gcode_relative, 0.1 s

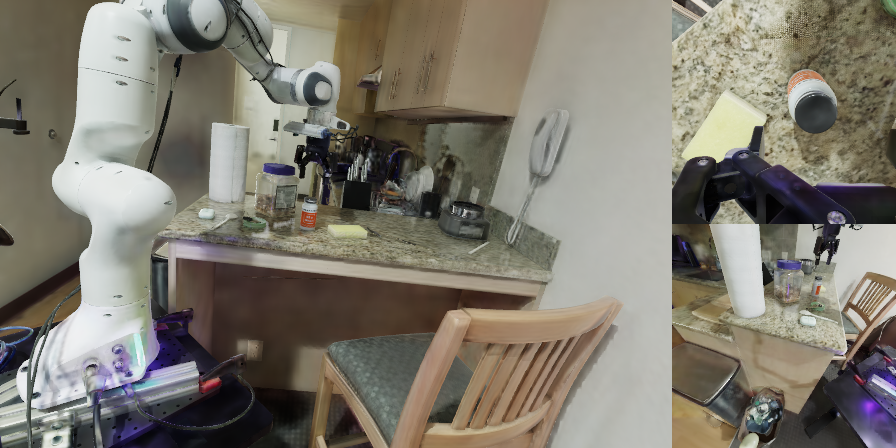R 585 82 159, 0 0 -100, -14 99 0, 87. Camera -202 -668 358, 75 60 -29, 65 -74 14

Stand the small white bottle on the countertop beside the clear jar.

M2
